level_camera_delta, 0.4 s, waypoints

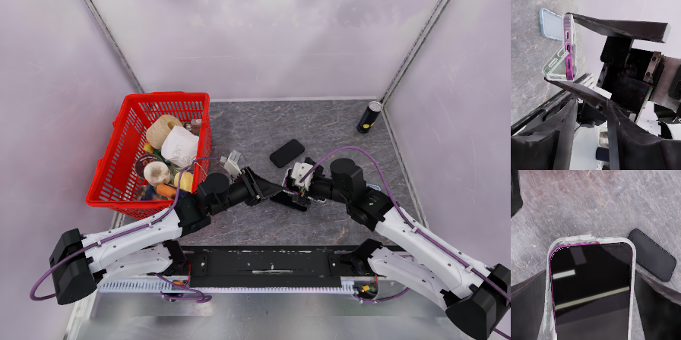R 104 662 328, -77 43 47, 33 -35 88, 78. L 40 611 284, 83 21 52, 32 -94 -13, 26. Camera 851, -2 87 49, 100 3 0

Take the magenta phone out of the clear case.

R500502499499500499487 L497519499501501508499
